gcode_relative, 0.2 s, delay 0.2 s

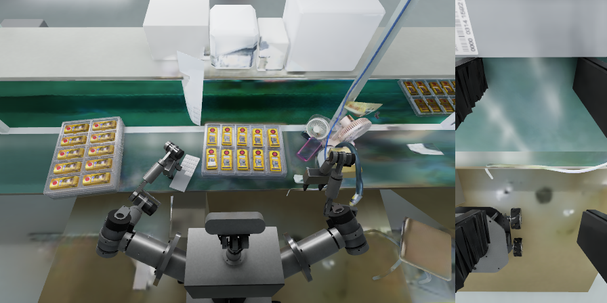R 334 -441 132, -4 0 -100, 1 -100 0, 72. L 496 323 13, 3 8 -100, -94 35 0, 72. Camera -180 31 1315, 53 -2 -85, -2 -100 1

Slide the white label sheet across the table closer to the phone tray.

T2 G91 G1 X-2.7 Y-3.0 Z-0.2 A-0.7 B0.1 C1.2 S71.8
